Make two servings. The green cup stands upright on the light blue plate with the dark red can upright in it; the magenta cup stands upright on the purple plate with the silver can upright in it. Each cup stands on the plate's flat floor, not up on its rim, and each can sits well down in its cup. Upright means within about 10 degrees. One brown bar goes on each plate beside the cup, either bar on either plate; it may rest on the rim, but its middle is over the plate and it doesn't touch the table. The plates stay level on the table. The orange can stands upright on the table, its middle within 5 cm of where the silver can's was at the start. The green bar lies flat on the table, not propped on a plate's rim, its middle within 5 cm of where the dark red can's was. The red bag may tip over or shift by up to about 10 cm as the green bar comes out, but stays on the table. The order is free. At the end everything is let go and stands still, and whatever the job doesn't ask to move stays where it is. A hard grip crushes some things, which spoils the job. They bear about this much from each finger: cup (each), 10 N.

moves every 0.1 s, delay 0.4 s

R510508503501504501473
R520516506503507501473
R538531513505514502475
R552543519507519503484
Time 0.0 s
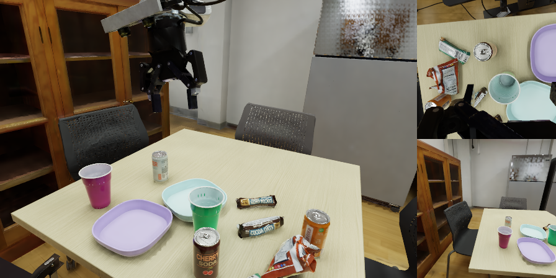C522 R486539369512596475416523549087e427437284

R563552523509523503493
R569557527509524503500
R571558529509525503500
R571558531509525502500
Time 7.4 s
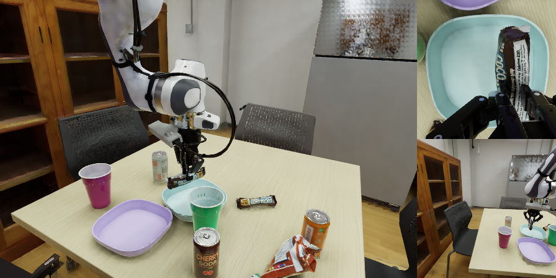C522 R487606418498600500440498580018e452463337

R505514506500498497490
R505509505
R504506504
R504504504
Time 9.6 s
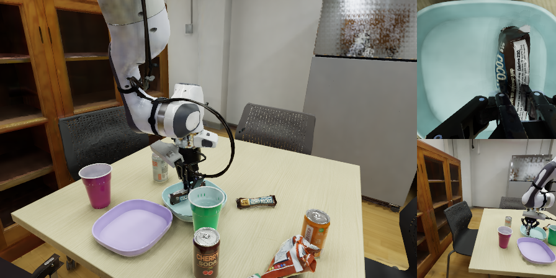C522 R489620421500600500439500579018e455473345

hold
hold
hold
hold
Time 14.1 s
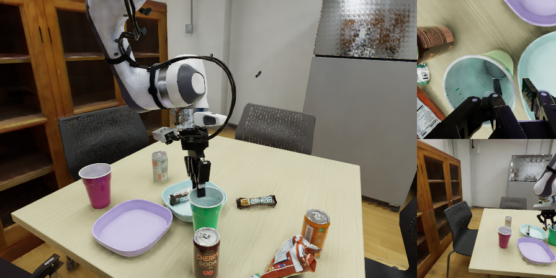C522 R498600389510595472462530588028e447456332

R504502504503501500500
R503502503
R501502502
R498502501
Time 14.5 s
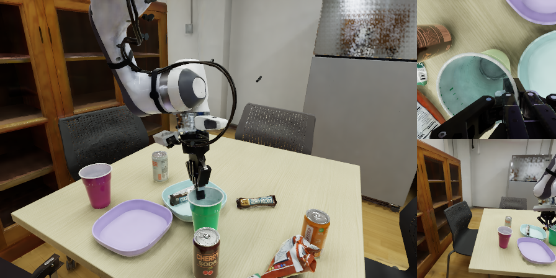C522 R498601389510595472463530588007e447457333

R497502501
R496501501
R497501500
R500496494
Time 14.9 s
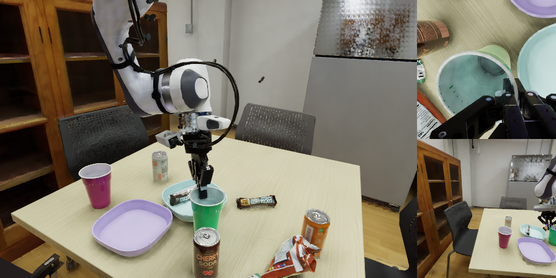C522 R500601390511596474463528589007e448457333

R502491488
R503483484
R503475481
R502461482
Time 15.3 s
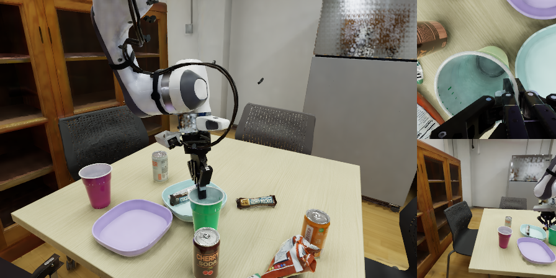C522 R499602391511596474463528589007e448457333

R500449483
R496449496
R491454508498497501500
R487466526497497501500
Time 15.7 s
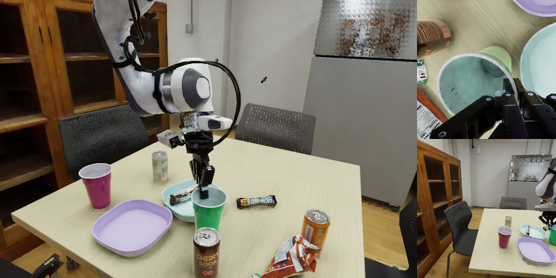C522 R501600389510596475465527590007e448456331

R483478542497497501500
R482488554496498501500
R483497561496499501500
R486515556496500501500
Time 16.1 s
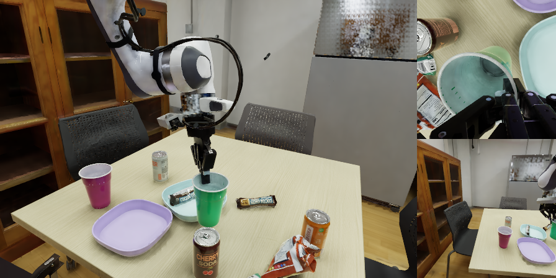C522 R501588391511597477465525590007e446452326

R490529549496501500500
R495538532496501500500
R498541520495501500500
R500533511496501501500
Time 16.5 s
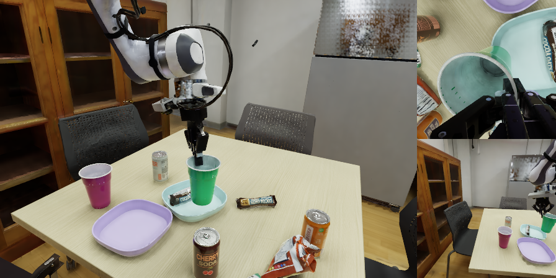C522 R495584408511597478462524589007e445455331

R501524508
R501515506
R501508506
R501503505
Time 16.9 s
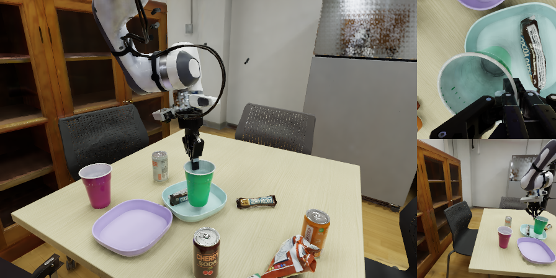C522 R494596415511596475463527589007e446464340

R500500504
R500499504
R500499503
R500499503
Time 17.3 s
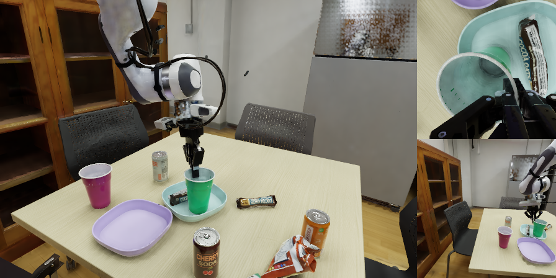C522 R494600415510596474463528589007e447467343

R500499503
R500499503
hold
hold
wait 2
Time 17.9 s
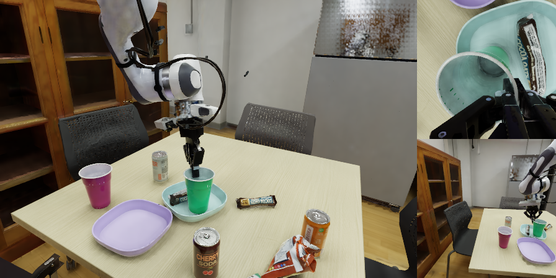C522 R494600416510596474463527589007e447468343

hold
R500499498
R500499498
R500499498
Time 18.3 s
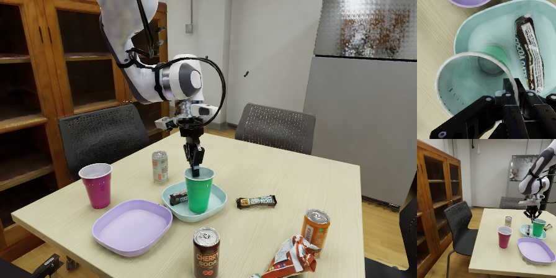C522 R494600417510596475463527589007e447468344

R500499498
hold
hold
hold
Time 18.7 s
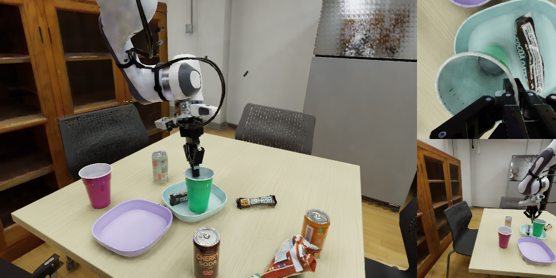C522 R494600417510596474463528589007e447468344

hold
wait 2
R500499500500499500515
R500500500500499500515
R500500500500499500513
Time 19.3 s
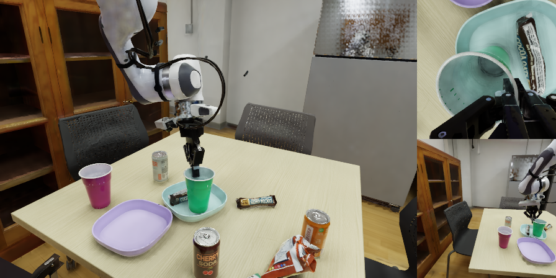C522 R494600416510596474463528589007e447468344

hold
hold
hold
hold
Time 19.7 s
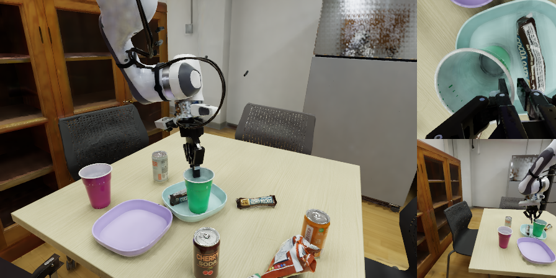C522 R494600416510596474463528589022e447468344

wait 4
R499488501
R498477503
R498468503
R498463502
R505467499501501500500
R512474497502502501500
R533484494505505502538
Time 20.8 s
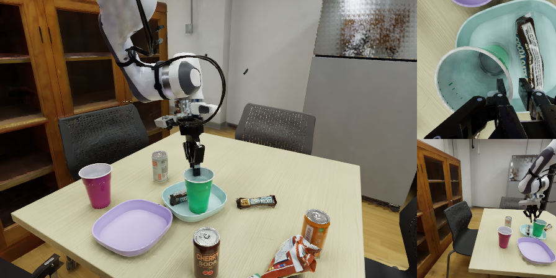C522 R494598417510596474463528588022e447467343

R552493491508508504538
R572498490511511505536
R585500492514512505527
R590505496516513504519
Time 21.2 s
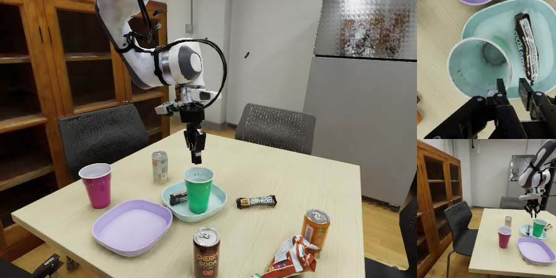C522 R496589418511596475463527589023e447464341

R590510499516513503510
R577526503514511502500
R565540506512509502500
R543551510509506501500
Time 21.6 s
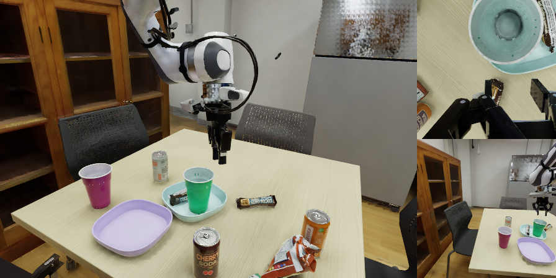C522 R519586413503599485473516595058e455465337

R528555513507504500500
R515549514505502500500
R509539513504501499500
R507524512504501499500
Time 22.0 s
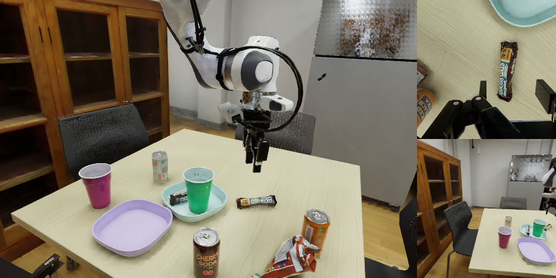C522 R539593410499600495483505598060e465471337

R507512510504501499500
R507505508504501499500
R506502507504501500500
R506502506504501500500
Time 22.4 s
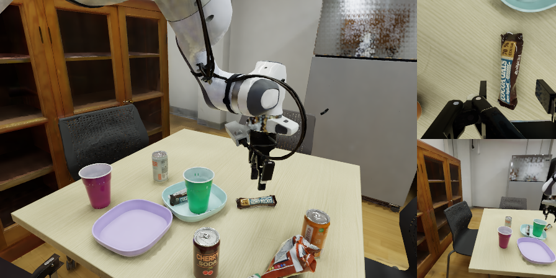C522 R541605411499600496484504599060e470478339

R505503505503501500500
R505503503
R503504502
R502503502
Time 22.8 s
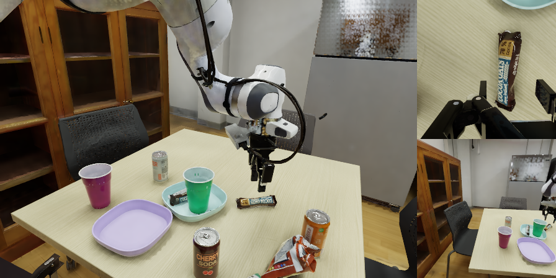C522 R542606412500600497484503599060e470480340

R500502502
hold
hold
hold
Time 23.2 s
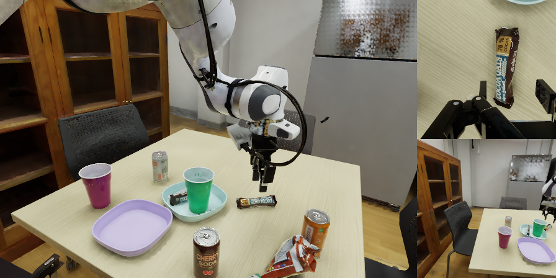C522 R543607413500600499485501599060e471481340

hold
hold
hold
R500510499
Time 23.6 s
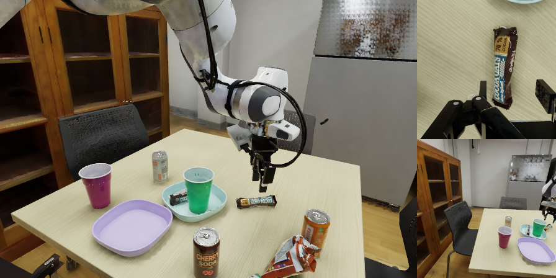C522 R543607413500600500485500599060e472482340

R501521500
R501533501
R503541503
R503539504
R504533505
R504520505501500500460
R504509505501501500460
R503502504501501500460
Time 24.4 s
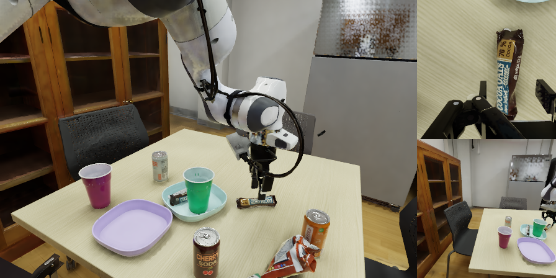C522 R543615413499600499485501599060e473486341

R503499503501500500460
R502499502501500500461
R501500501501500500470
R500500500501500500478
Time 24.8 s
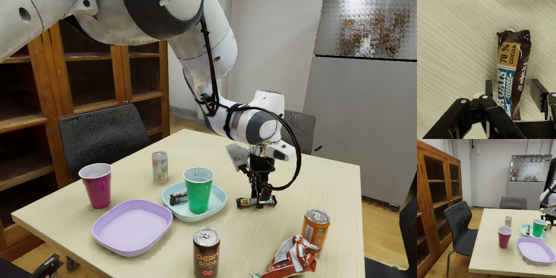C522 R543622414500600499485501599040e474491343

R500500500500500500484
R500500500500500500484
R500500500500500500484
hold
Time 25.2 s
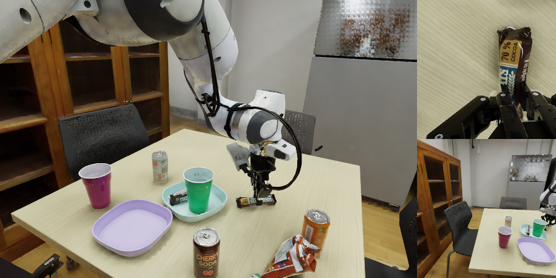C522 R544622414500600500485500599016e474491343

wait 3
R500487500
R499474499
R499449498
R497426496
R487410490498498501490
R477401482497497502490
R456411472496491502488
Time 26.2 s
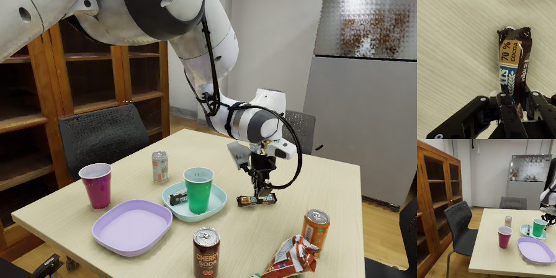C522 R544620415500600501485499599016e474490342

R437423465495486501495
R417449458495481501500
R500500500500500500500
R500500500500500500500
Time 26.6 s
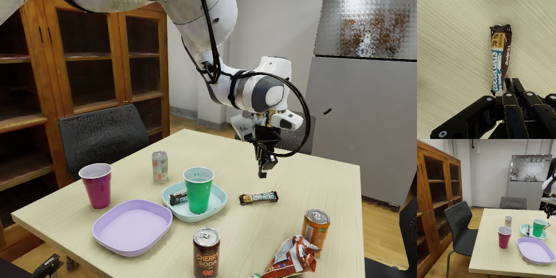C522 R545593418501600504482496598000e469476337

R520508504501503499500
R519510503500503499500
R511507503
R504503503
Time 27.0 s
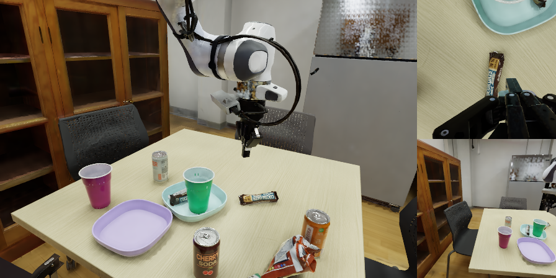C522 R531581416499600504472496596000e463464332

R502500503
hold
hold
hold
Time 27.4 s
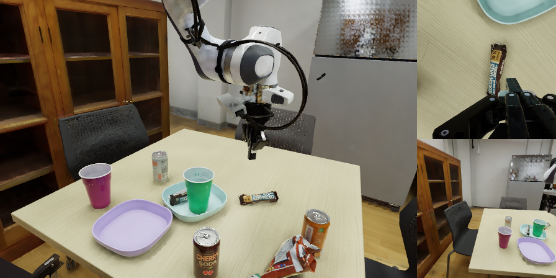C522 R536584416500600504473496596000e465466333

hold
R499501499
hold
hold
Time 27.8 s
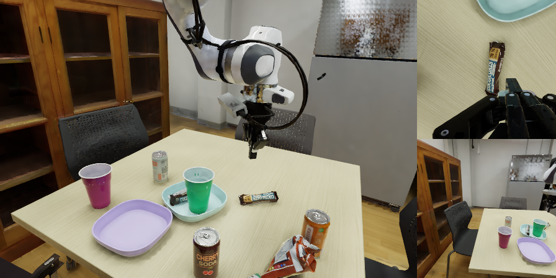C522 R537584417500600504473496596000e465467333

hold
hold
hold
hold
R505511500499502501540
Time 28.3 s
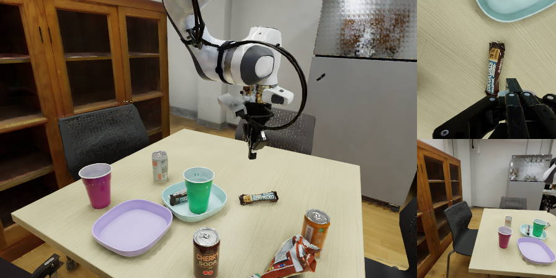C522 R536584417500600504474496596000e465467333

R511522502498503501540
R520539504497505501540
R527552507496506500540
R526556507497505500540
